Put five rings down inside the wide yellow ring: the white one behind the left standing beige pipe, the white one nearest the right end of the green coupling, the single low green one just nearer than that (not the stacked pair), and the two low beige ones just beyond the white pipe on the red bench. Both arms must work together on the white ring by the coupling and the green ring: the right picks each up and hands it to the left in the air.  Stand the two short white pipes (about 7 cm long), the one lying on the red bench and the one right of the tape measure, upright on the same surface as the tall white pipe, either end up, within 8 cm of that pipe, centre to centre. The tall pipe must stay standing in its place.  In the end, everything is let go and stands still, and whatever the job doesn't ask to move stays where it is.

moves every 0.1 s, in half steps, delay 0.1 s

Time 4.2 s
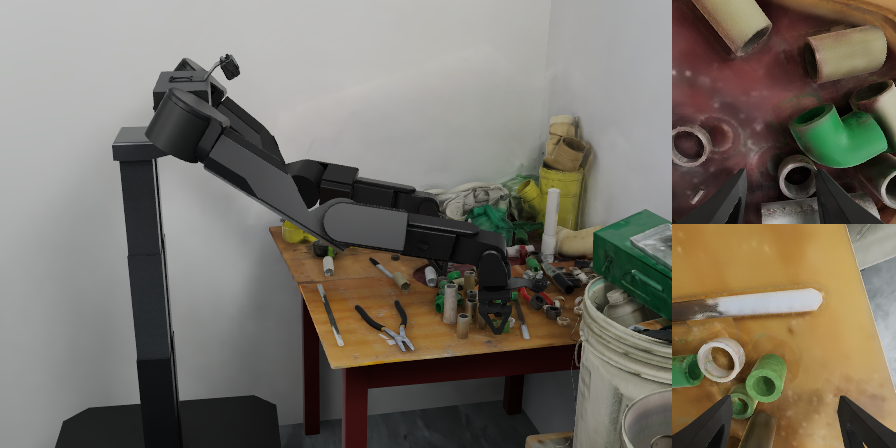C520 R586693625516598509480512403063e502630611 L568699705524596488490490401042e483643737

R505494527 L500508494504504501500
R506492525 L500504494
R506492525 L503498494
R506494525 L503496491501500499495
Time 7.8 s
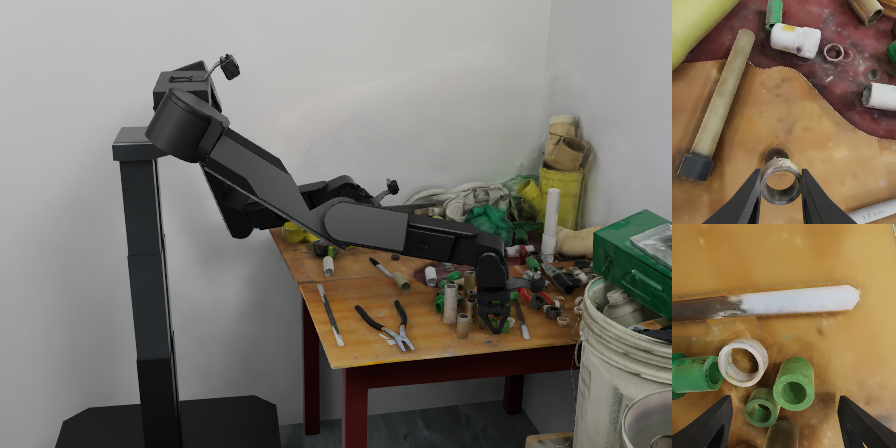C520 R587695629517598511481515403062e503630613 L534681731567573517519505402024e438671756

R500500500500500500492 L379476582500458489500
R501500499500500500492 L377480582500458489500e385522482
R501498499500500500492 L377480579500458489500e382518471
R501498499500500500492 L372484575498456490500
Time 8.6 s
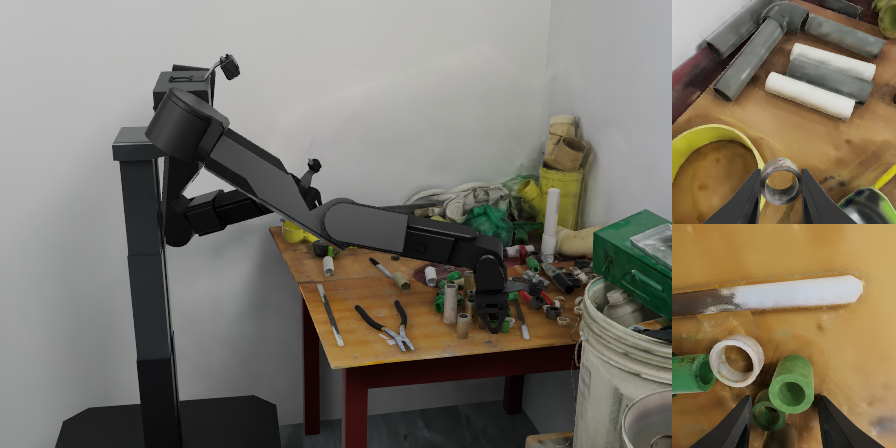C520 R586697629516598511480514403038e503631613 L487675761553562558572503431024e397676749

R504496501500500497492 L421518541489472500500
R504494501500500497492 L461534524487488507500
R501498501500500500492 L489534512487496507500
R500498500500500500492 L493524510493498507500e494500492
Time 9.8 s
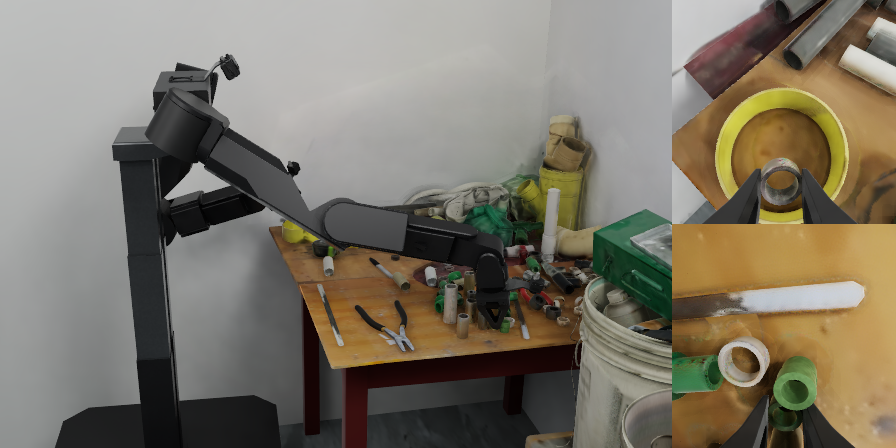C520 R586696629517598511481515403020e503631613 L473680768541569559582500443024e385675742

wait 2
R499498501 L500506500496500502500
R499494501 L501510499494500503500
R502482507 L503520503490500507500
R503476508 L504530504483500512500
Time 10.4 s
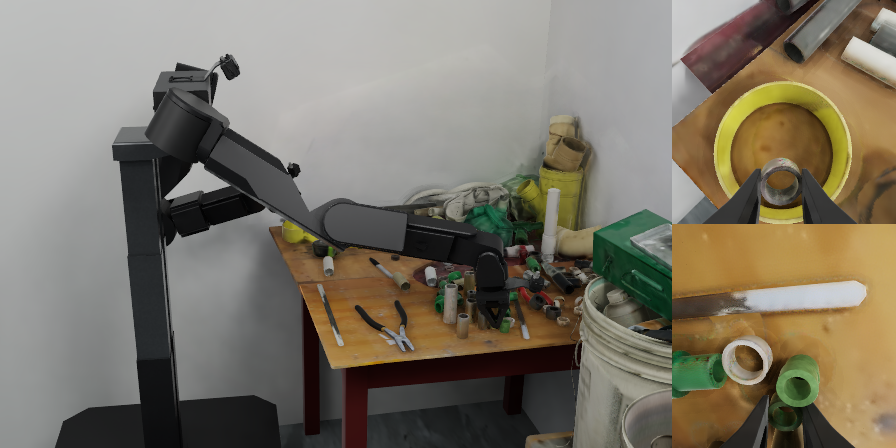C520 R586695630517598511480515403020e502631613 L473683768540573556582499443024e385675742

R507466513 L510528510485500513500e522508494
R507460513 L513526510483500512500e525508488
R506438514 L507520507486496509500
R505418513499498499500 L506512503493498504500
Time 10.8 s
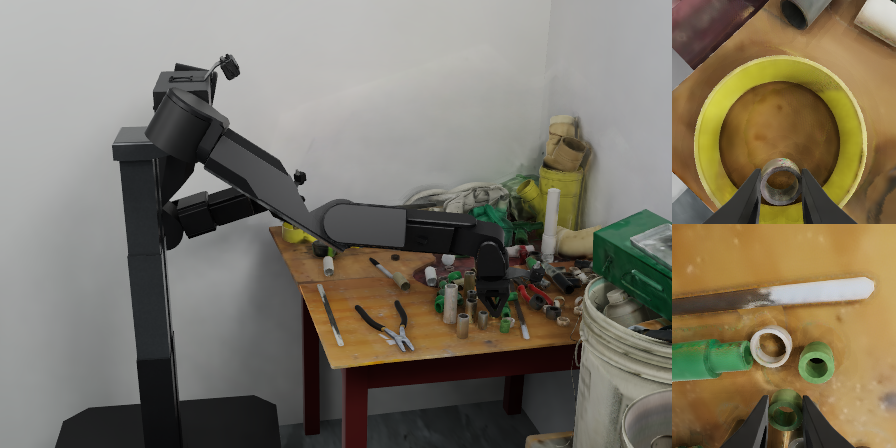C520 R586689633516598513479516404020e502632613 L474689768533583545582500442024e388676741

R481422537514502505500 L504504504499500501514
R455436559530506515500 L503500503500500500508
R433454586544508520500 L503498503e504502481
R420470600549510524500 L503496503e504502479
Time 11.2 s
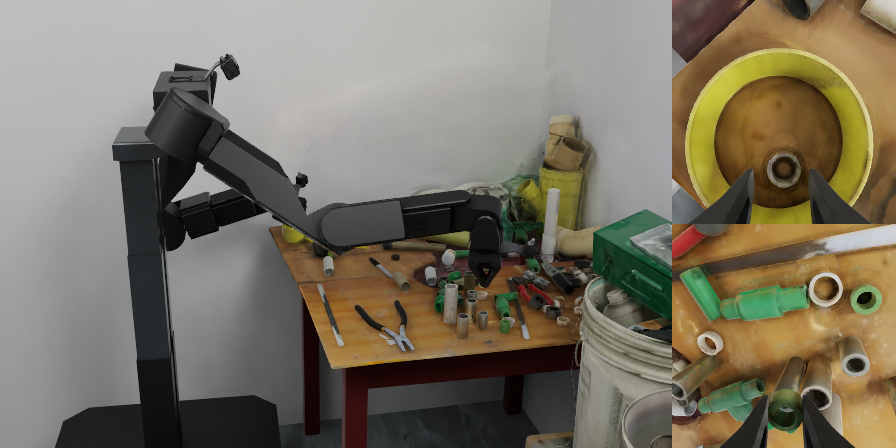C520 R579675645506594532472533410020e501634612 L474691768531584544582500442033e389676740

R418476579533504523500 L500490497504498496500
R419472583543508524500 L498480496510500493500
R423474584543508524500 L492462485515502487500
R424474590550508525500 L489448471521504481500
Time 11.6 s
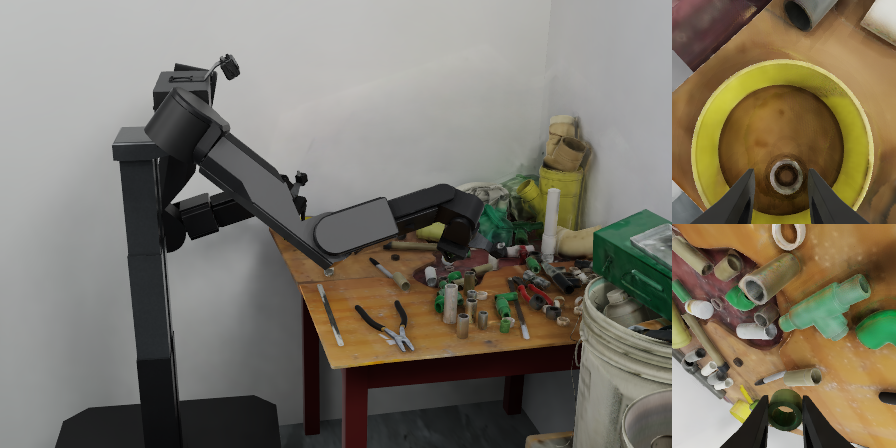C520 R563670665492577563456554428020e497637608 L474689769533581548582500443032e389676738

R431470588552510527500 L511444453511512474509
R429468598555508527500e460560531 L538444445499520469509
R438468587555508527500e456560533 L575444441486530462506
R443470567552510527500 L597446438476536461500e545508551
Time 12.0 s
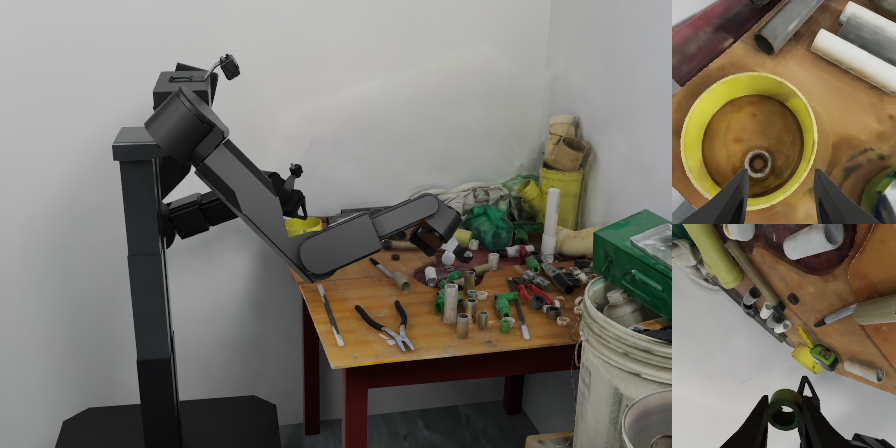C520 R549664682484545588438565456020e489649613 L478681761550572547576488437039e386675735

R448470564555512529500 L607440447479538458500e559508563
R446470570555510529500 L607438453479538458500
R452470562549510527500e440554558 L593446450478536462500
R461472551545510523500e442544550 L589446455479534461500
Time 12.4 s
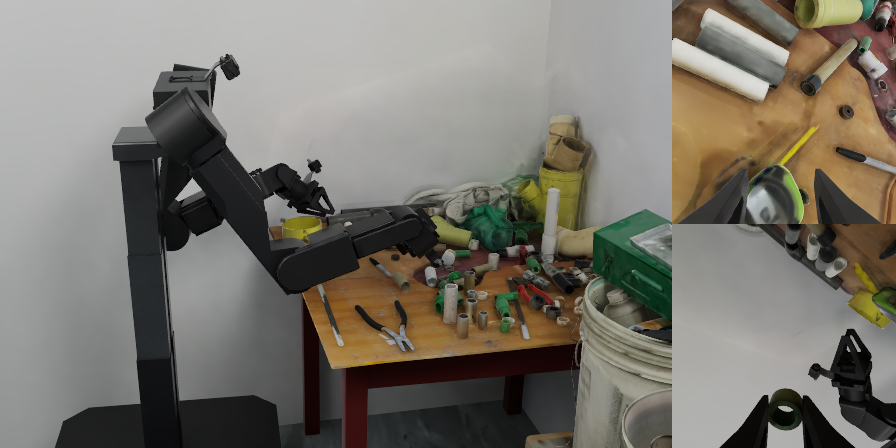C520 R538658695486505599421560486020e478661623 L499672747578561514549454426040e395677744

R474488528526508513500 L578452466478532462500
R484492520517506511500 L570464470478532465500
R489490514510500504500 L561468475479530467500
R496492507e501500487 L557470474478530468500
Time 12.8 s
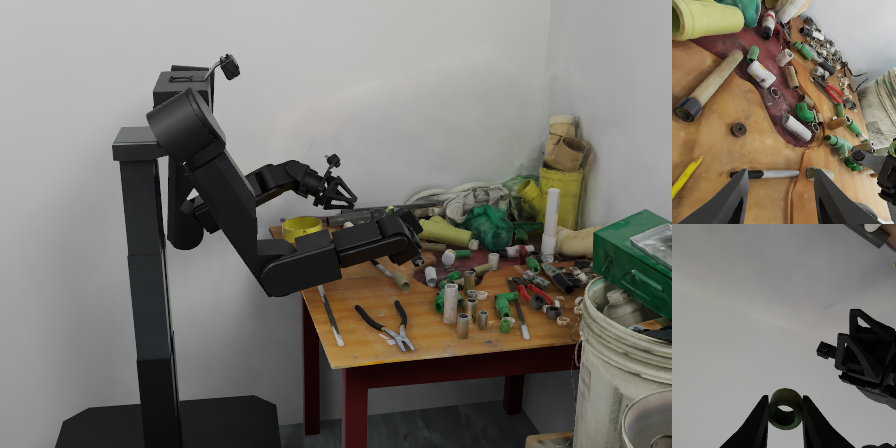C520 R534655700492486599415553500020e470667630 L515661735591535480512430430040e402677748

Re504498481 L552472474476532467500
R498514496493500499500 L546472475476532467500
R503514491493502499500 L540478478476530470500
R500512494 L542478473476532470500
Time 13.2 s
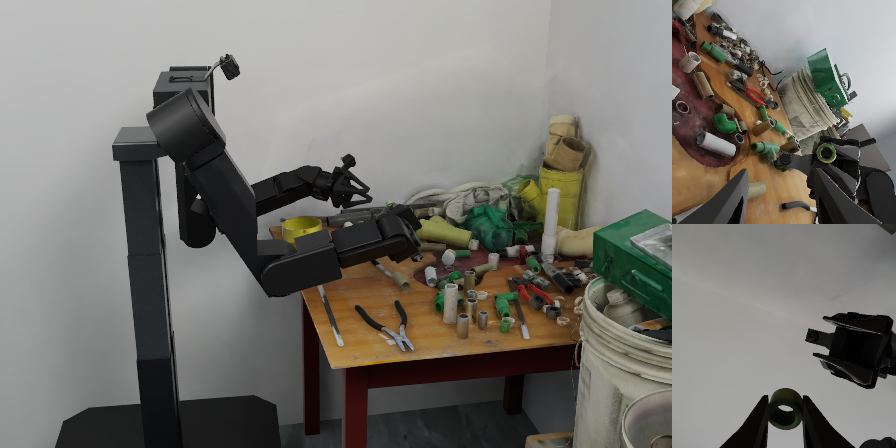C520 R533653702491483598415553502020e470667630 L523652725587504452474419447040e408677752

R500506494 L540484469478528474500
R498504496 L540492463482526478500
L527508451490516488500
L521520448496506499500
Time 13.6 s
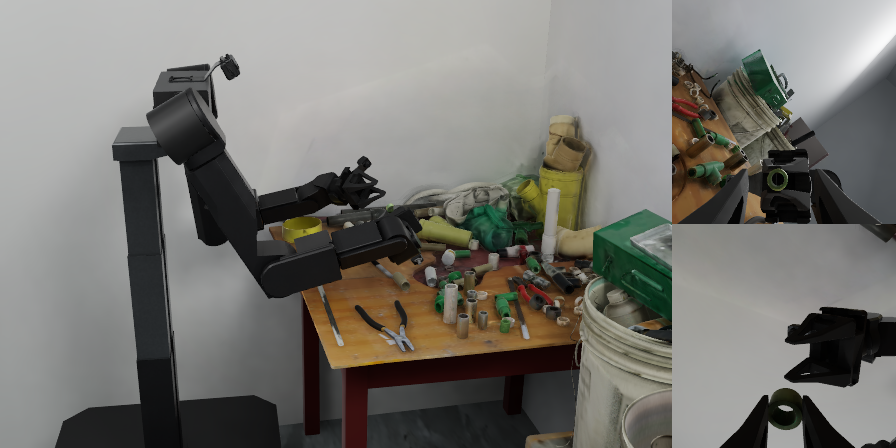C520 R534654701492484598415553501020e470667629 L530647719575479437450420467040e418676753

L508512453
L503506462
L501504482
L498502487
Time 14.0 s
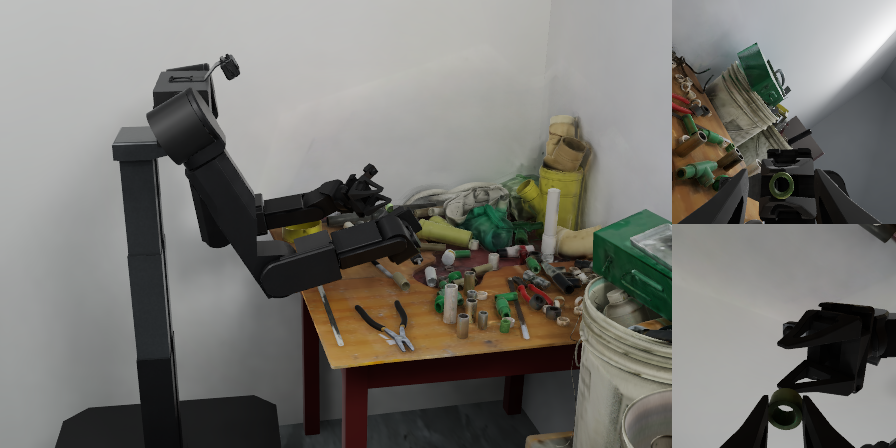C520 R533654701492485598415553501020e470667629 L532649713574478437450419469040e421676750

L497500489
L498498490
L498496490
L498498490
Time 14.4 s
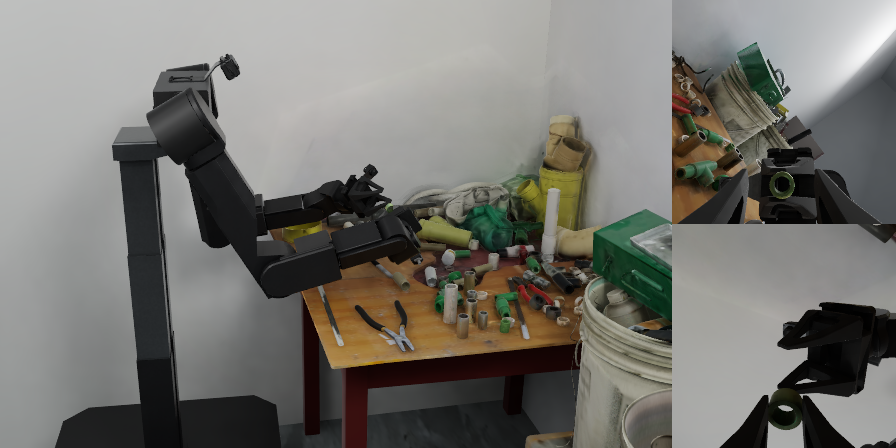C520 R533654701492485598415553501020e470667629 L532650713574478436449420469040e421676750

L498500496
hold
hold
hold
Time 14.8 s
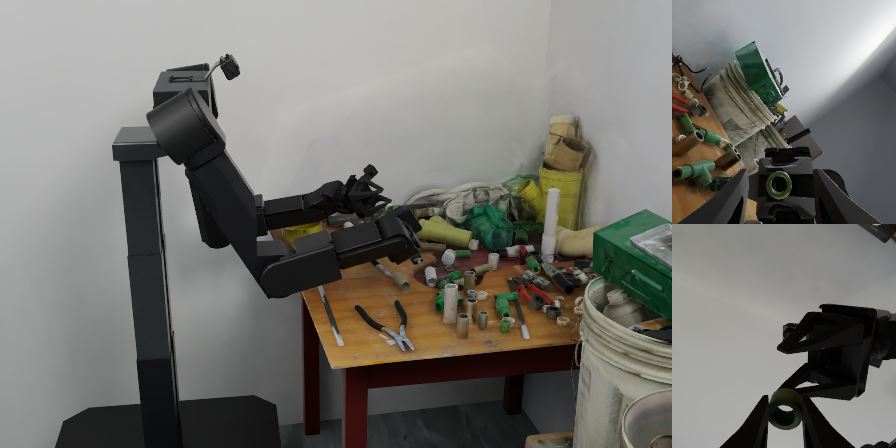C520 R533654701492485598415553501020e470667629 L532649712574478436449420469040e421677749

L501500496
L501504490
L505508477
L507512466
L507514463
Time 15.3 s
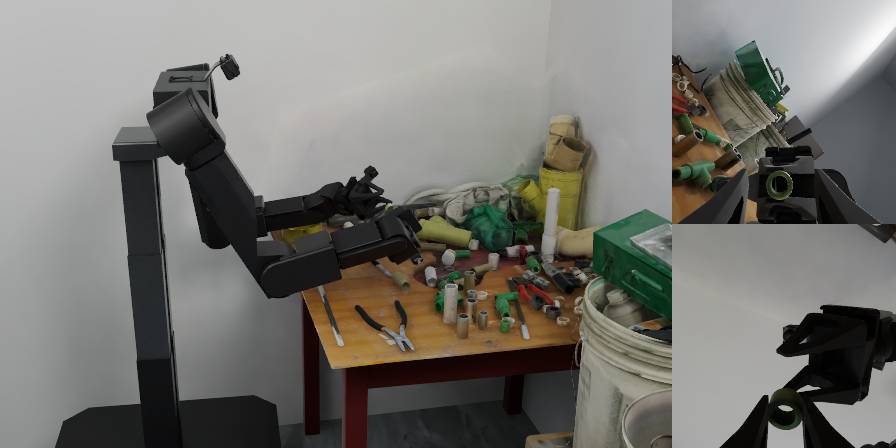C520 R533654701492485598415553501020e470667629 L532650709574478436449420468040e422677748

L507512466
L508510474
L506506479
L504502487e507498507
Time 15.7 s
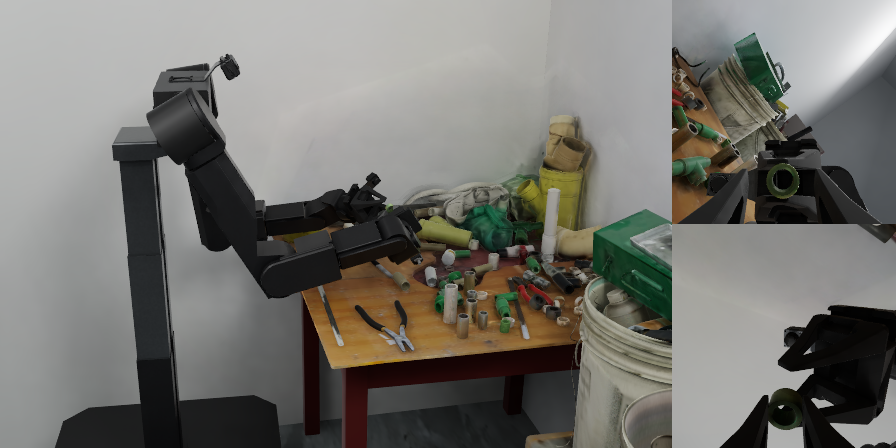C520 R533654701492485598415553501020e470667629 L533653703574478436449420469040e423677744

L504500493e506496514
L503500497503502500495
L503502508503500500495
L503502511503500500492
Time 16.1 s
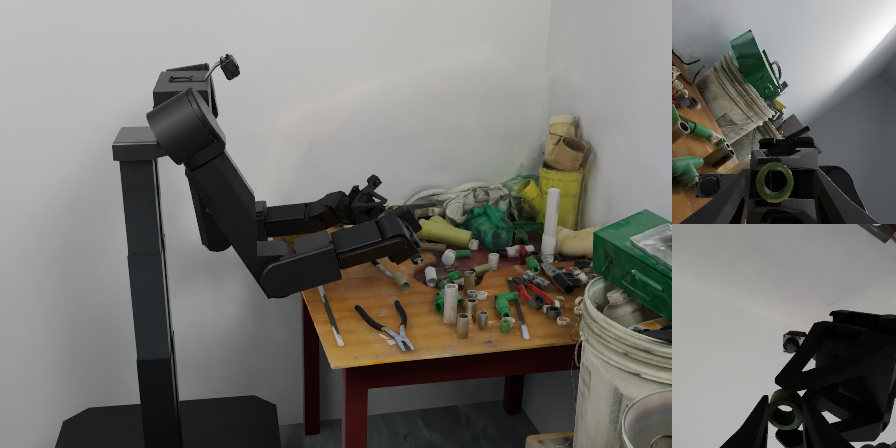C520 R533654701492485598415553501020e470667629 L533653700573477436449420470037e423677744

L502502510501500501492
L502502510503500500492
L502500507501500499492
L502498504500500500492
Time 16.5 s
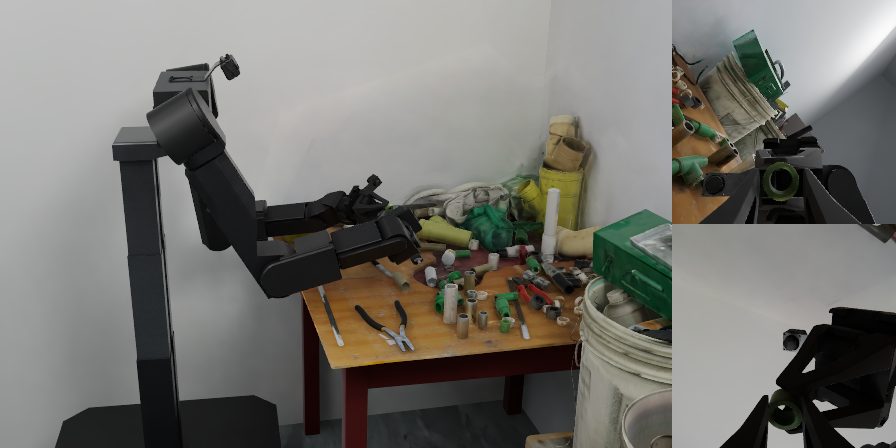C520 R533654701492485598415553501020e470667629 L534653701574478436449420469024e424677745

L501500501500500500492
L499498501499500499492
L500500500500500500492
L500500500500500500495
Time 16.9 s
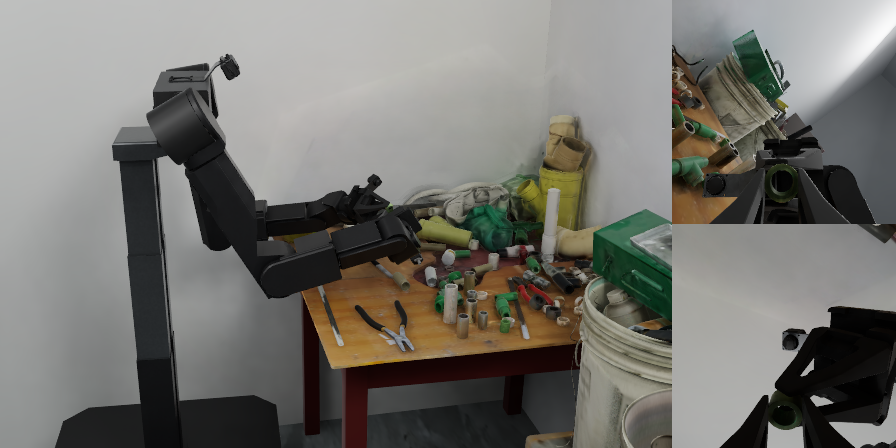C520 R533654701492485598415553501020e470667629 L534653701573478436449420469019e424677745

L500500500500500500506
hold
hold
hold
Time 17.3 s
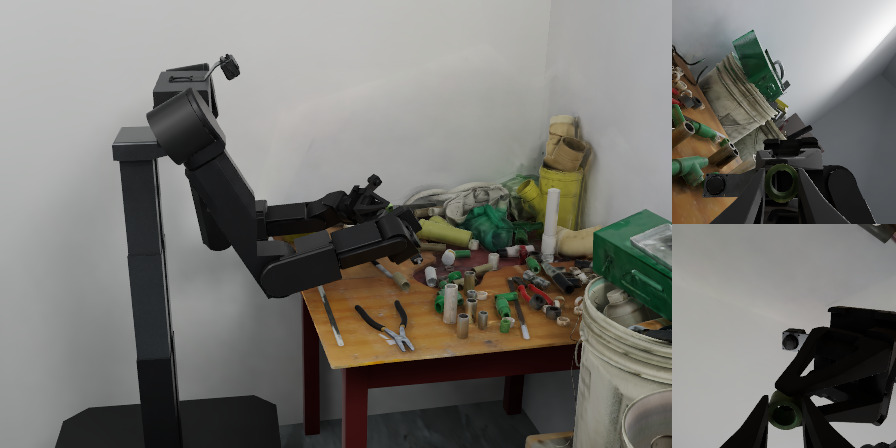C520 R533654701492485598415553501020e470667629 L534653701573478436449420469019e424677745

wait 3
R500500500500500500514
R500500500500500500513
R500500500500500500509
hold
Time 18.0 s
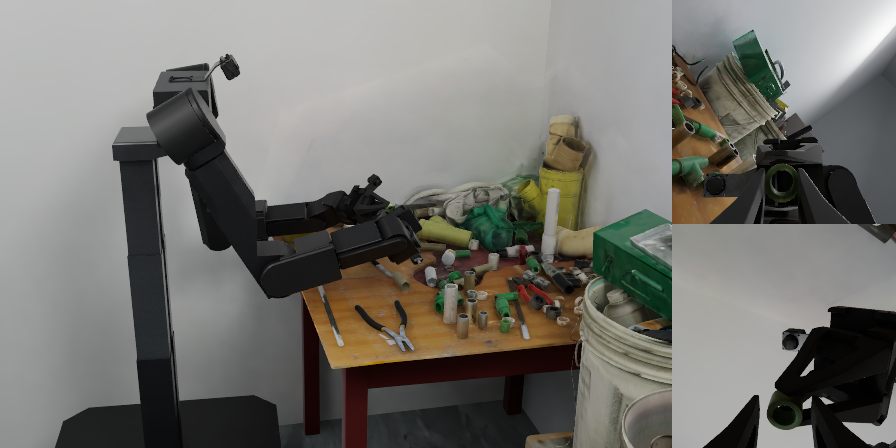C520 R533654701492485598415553501031e470667629 L534653701573478436449420469019e424677745

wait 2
R501502487
R502504474
R508510447493500496500 L490502510
R512512432487498493500 L481506518
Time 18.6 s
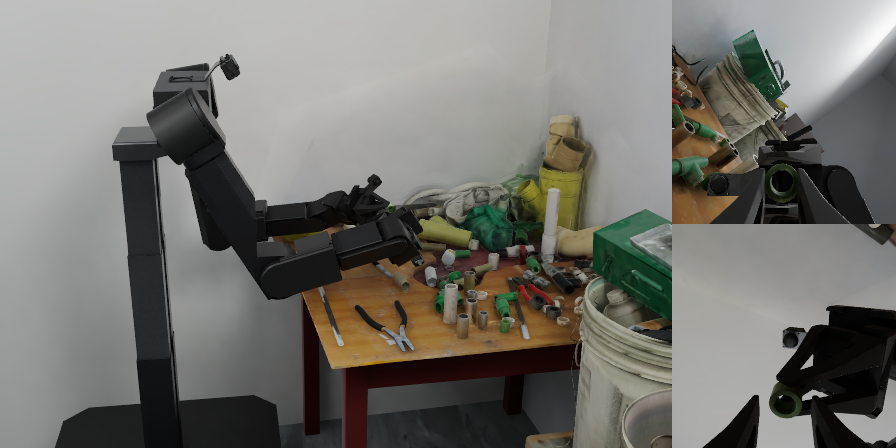C520 R534655698492486599415553501031e470666626 L534653702573478436449420469019e423677745

R522510430471496484536 L469514539504490507500
R529504440460496473536 L461522556509482514500
R535490454452494463523 L461516576516470521500
R536486459449492463505e560428425 L474510586525460526500
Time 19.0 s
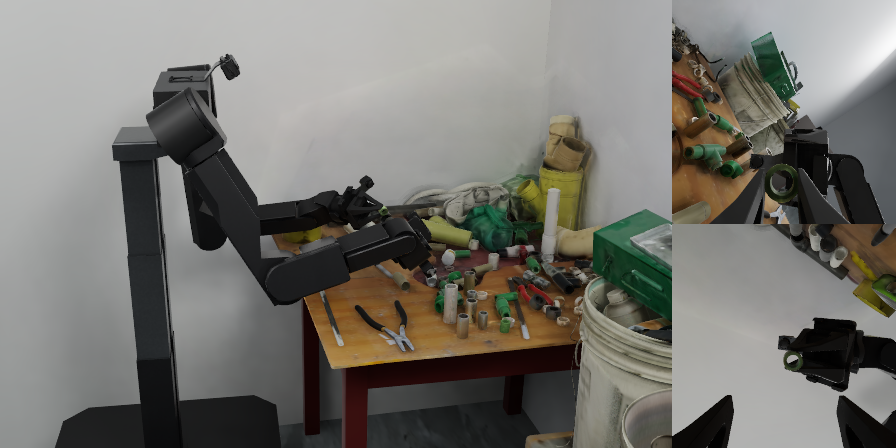C520 R538659684489508599422561486064e475660611 L530658709580488441460417462019e416677747

R533492459448492465500e557422427 L476492584523456525500
R531492455449490466500 L476488581522456523500
R533494457448492465500 L471490577521456525500
R533494462449492466500 L468492572519458526500
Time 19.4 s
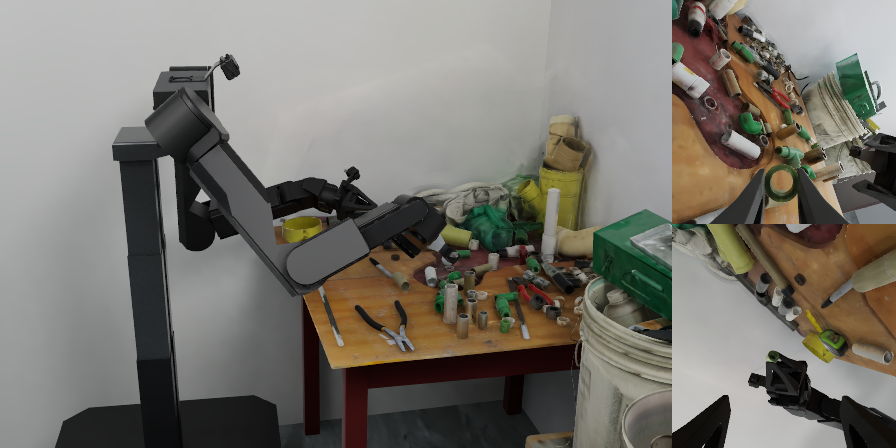C520 R544660674491546588438567459066e485646598 L526663727593518469495421438019e408678746

R533492459448492465500 L461494571519458526500
R535494456448492465500 L456498571521458525500
R540496452449490466500 L447500562519460526500e500500497
R545502446449490466500 L441506557518460528500e504500504
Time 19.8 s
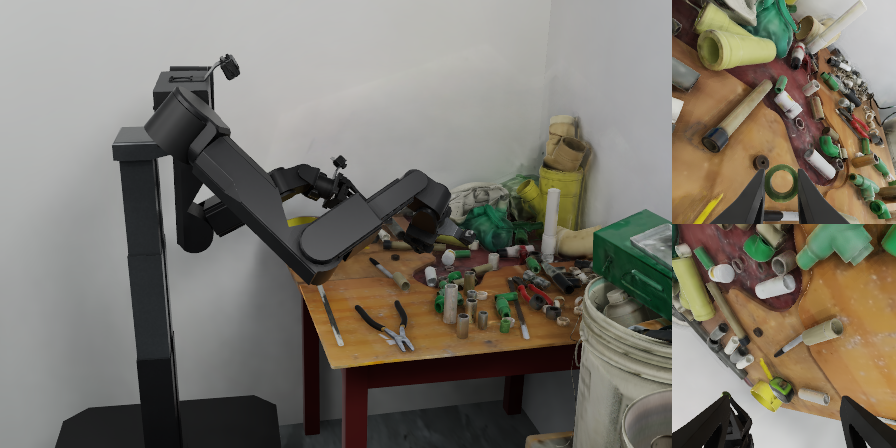C520 R551661665502576565456559432066e492633592 L519666745590542506534437431019e408678743

R553510435448492468500 L434504559521462528500
R559516429448494468500 L428508564522462529500
R568524421448496468500 L421510566522462529500
R574534410448496470500 L413514566521460530500
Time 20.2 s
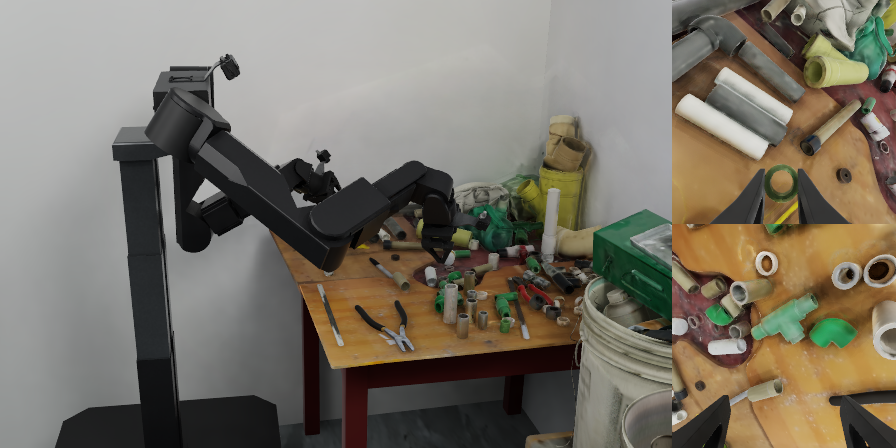C520 R562664652520592534474539412066e497622589 L505668759572557539567459438019e408678744

R579538401447498472500 L406522568519458535500
R582538396448500470500 L403528571519458535500
R572542414458502477500 L409538571515458533500
R561550429468502484500 L410544561511460535500
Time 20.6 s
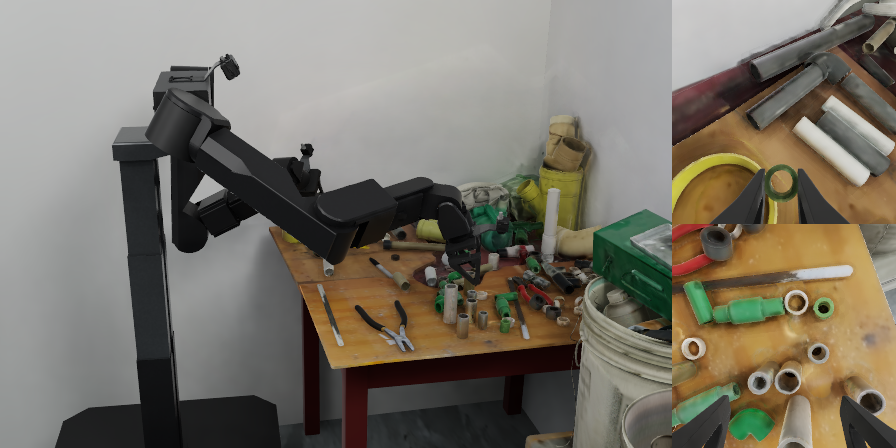C520 R577671635541591503484510402066e499618589 L487668774544560567588485455019e405678742

R548550460483502492500 L440554537498474526500e483502445
R532552492494502500500 L469566515484486517500e489502454
R522542515 L480556501482492510500
R512534514 L487538502489496506500
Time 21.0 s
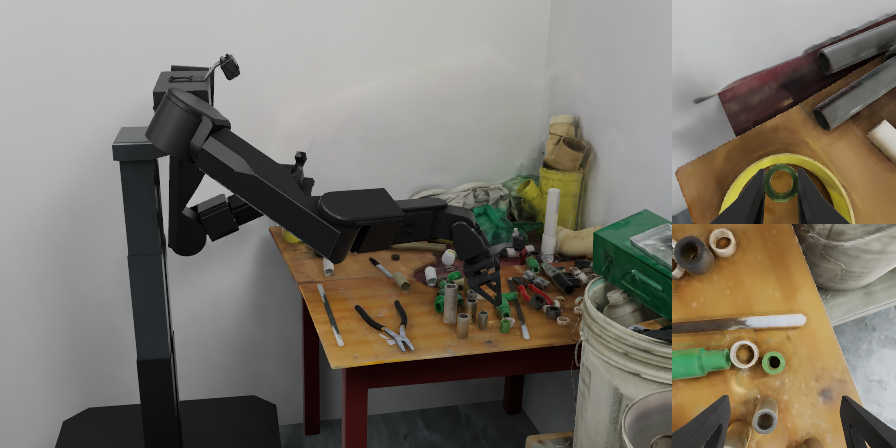C520 R586679626547588492483500401066e500618592 L478677781525567571595499468019e402678736

R506518508 L489520500494496503500
R503508508 L487512502e495500485
R500504514 L489508503
R502504516 L490508499
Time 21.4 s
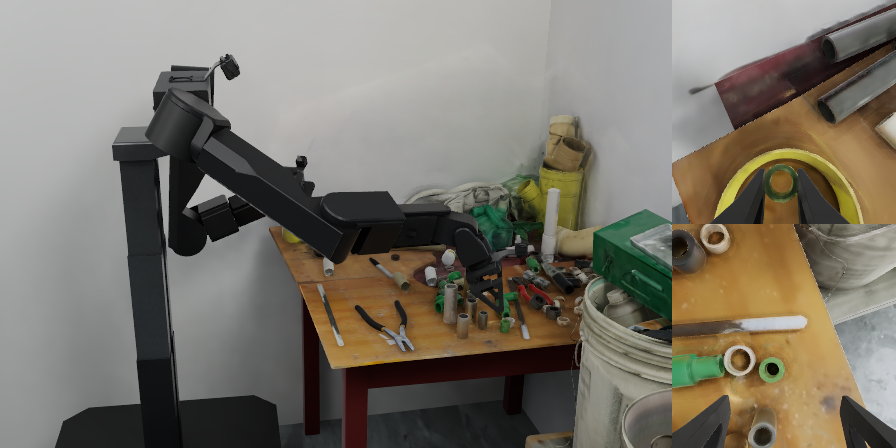C520 R587681625546588491483499401066e501619594 L478680781523569569595499469019e402679736

R500502514 L491508495
R500502508 L491508497
L493506499
L494504500
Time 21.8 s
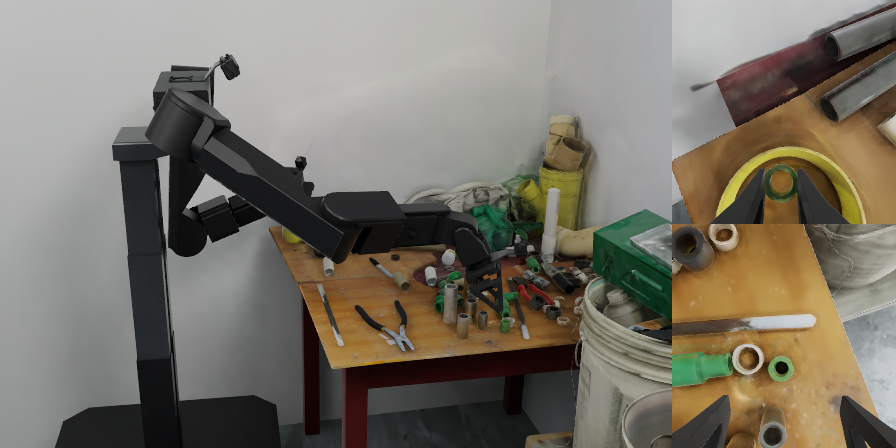C520 R587682627546588491483499401066e502620595 L477680781523569568595499470019e402679734

L496504499
L497502500
L497502500
hold
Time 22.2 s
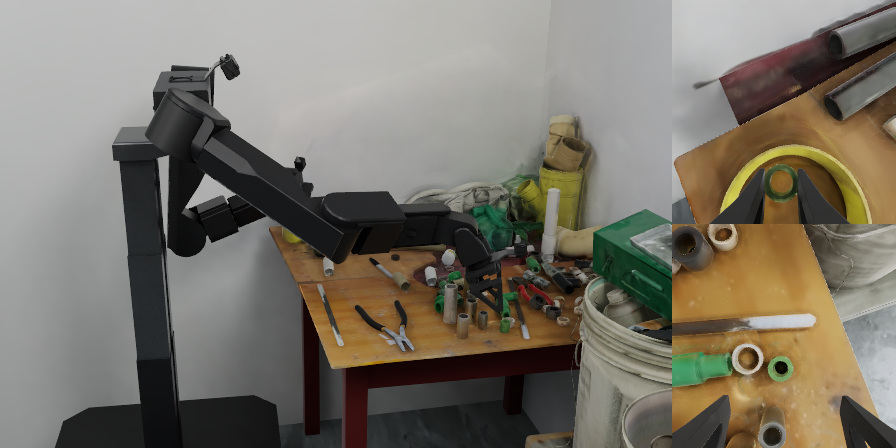C520 R587682627546588492483499401066e501620595 L477681781522570568595499470019e401679734

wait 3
R501502501 L501504499499502501500
R503506500 L503510500496502502500
R508514500 L503522503490500505500
R511522497 L503530506487500507500
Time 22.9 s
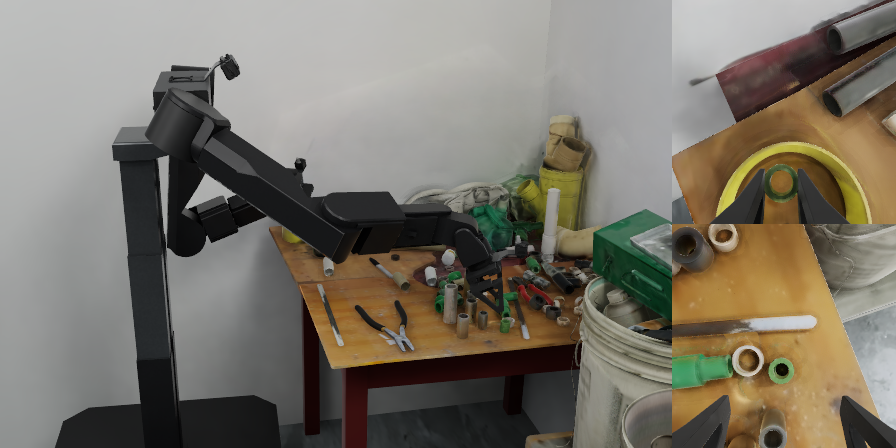C520 R588682627546588492484499401066e502620596 L477682780522572566595499469019e401678734

R514530494 L505536510486500506500
R515534492500504503500 L507540510483500506500e511502500
R514532491 L508534515486500506500e514502502
R514528491 L509530514486498503500
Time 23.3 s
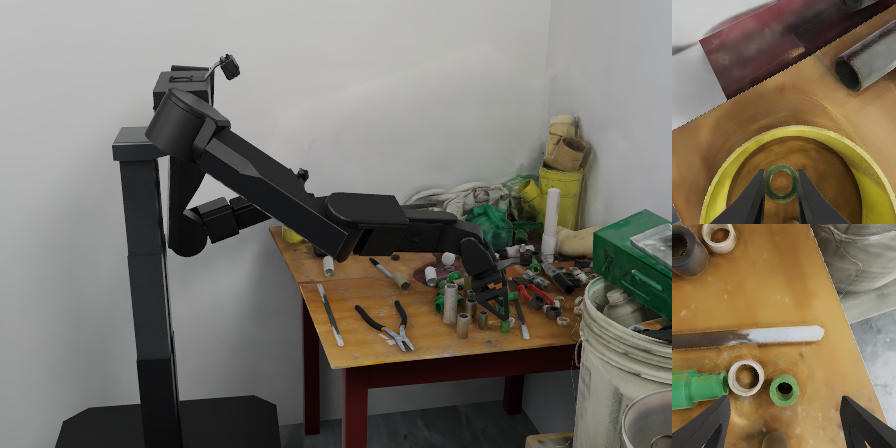C520 R590688627546588492484499401066e503621600 L476691780518580557595501469019e401679734

R512522490 L509522505492500503500
R512516490 L507510510496500502500
R510508493 L507500507499500499514
R506504497 L507494510501500499508
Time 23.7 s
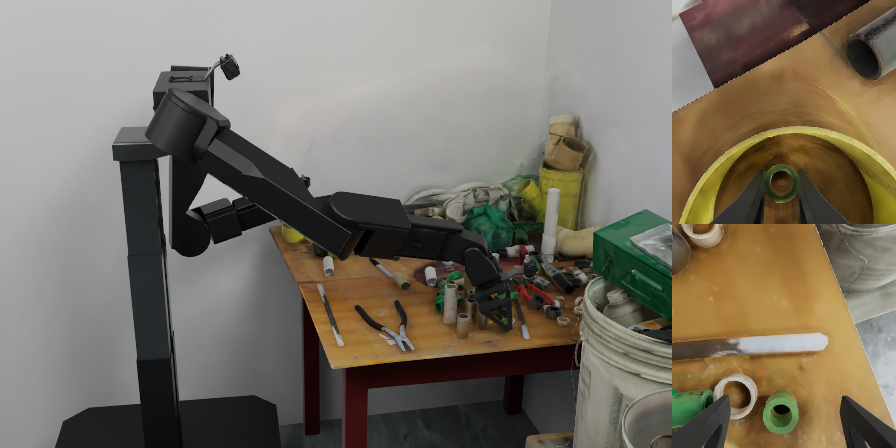C520 R592693626545589491483499401066e504622605 L477696780516585550595500469021e402679734

R504498498 L507492510
R504496501 L507492510
R504494501 L504484507507500498500
R503494503 L504476504508500497500
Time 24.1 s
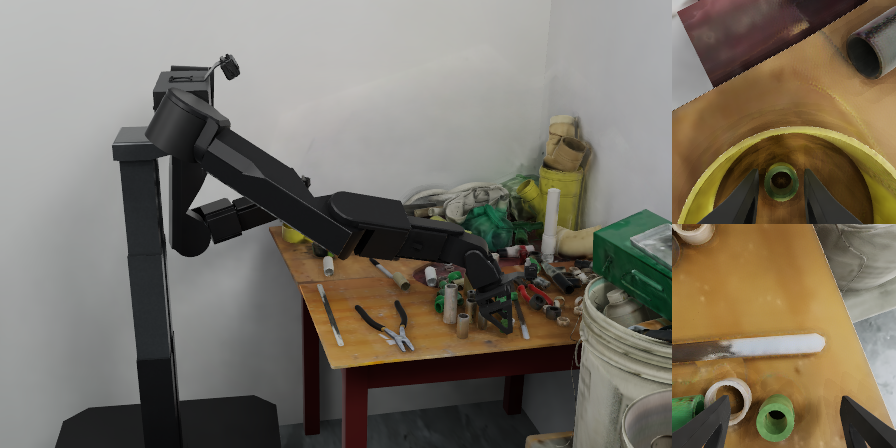C520 R592694625545589490482498402066e504623606 L477696780516585550595500469027e402679734

R503492503 L500454492517500494500
R503494503 L495440479522500491500
R503494503 L507432457521508487509
R504494501 L510436449520512491509
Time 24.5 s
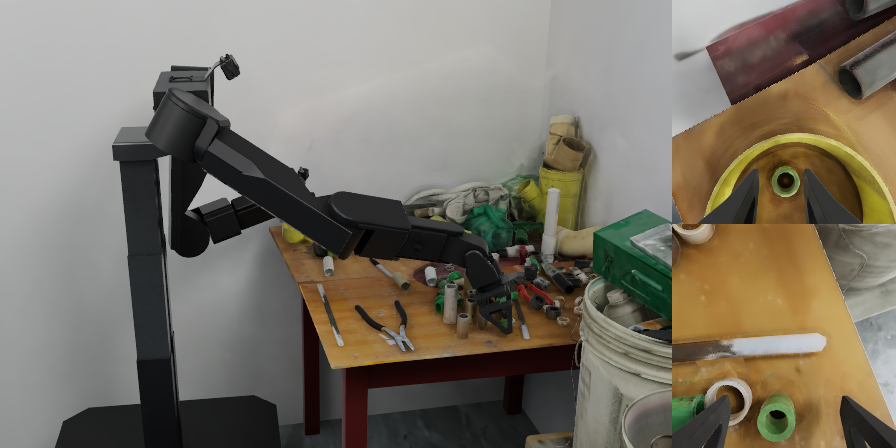C520 R592694625545589491482499402066e504623606 L476688780518577561595502470028e402679732

R504494501 L551452443513524495506
R504494501 L590472436503536497500
R503496500 L617484434499542499500
L630490435497546503500
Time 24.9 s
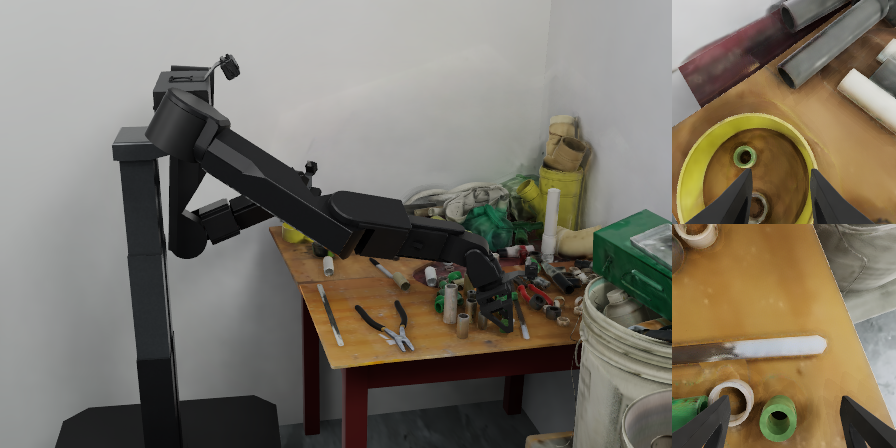C520 R593693625545589491482499402066e505622606 L487681770530572562589502454035e406679729

L628498434497548506500
L625496440497546506500
L621496438499548507500
L623496437500548506500
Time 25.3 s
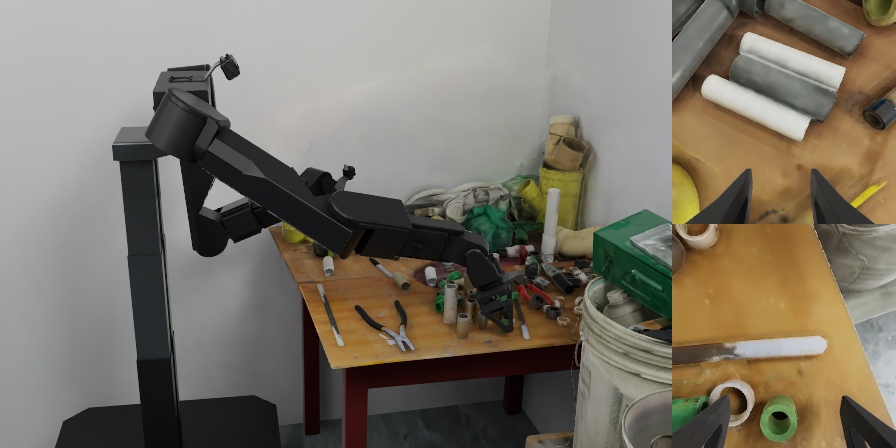C520 R593693626545589491482499402066e505622606 L511681755546577545568502427035e421678734

L617498434502548507500
L614500431500550508500
L611498429499550507500
L610500430502548507500
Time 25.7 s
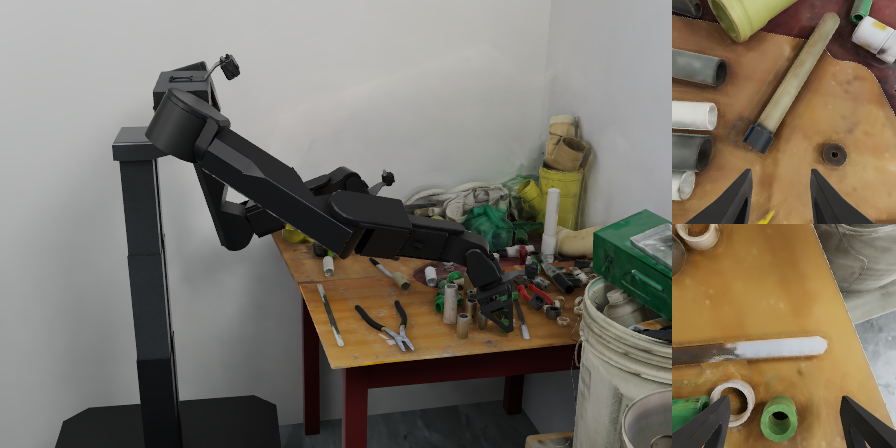C520 R593693626545589491482499402066e505622606 L535681740555580523538500407035e438674739

L607502427500550508500
L605506426500550508500e600444534
L593516448502538507500e590444530
L580532465506530508500
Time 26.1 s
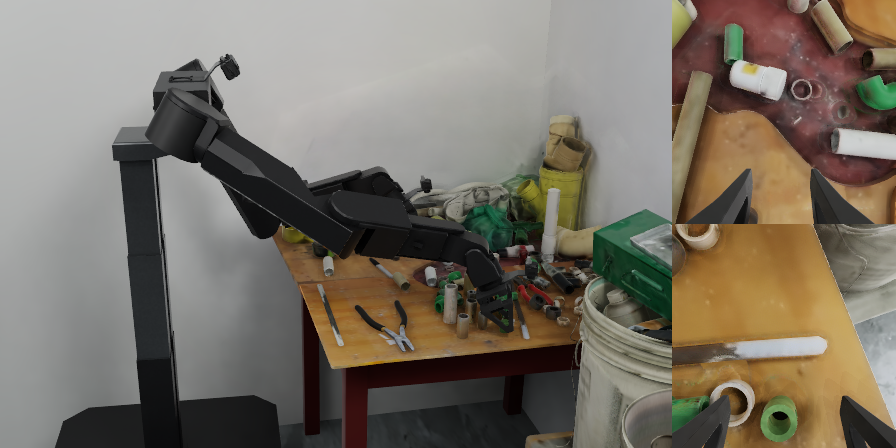C520 R593693626545589491482499402066e505622606 L556680723558582499503497400035e456666742

L552550483503514508500
L534558496504504507500
L518544495
L510530490
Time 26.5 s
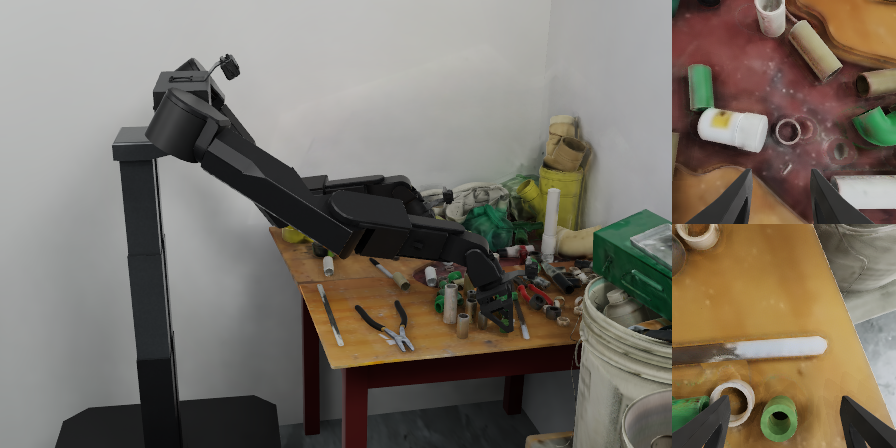C520 R593693626545589491482499402066e505622606 L567687721555583496495499400035e465660744

L510504487e514488508
L508494488e512490511
L504492498506504497500
L502498510
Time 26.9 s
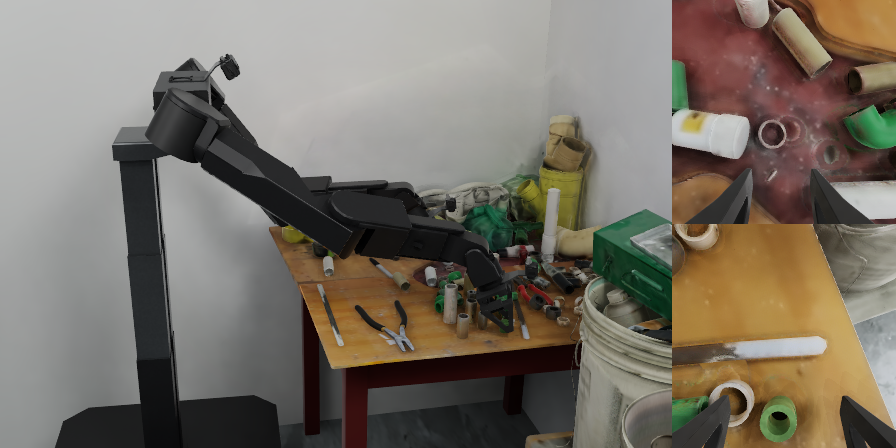C520 R593693625545589491482499402066e505622606 L568690718554584494493498400035e467659744

L502498510
L500498508
L502498507
L500498503
